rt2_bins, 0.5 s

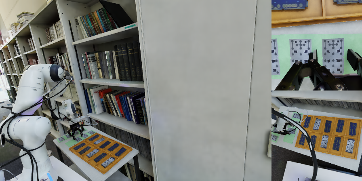R 410 254 -7, -4 -22 -97, -98 21 0, 60. Camera -245 -837 643, 81 53 -25, 52 -84 -12

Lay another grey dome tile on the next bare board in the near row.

0 128 128 128 127 128 128 83
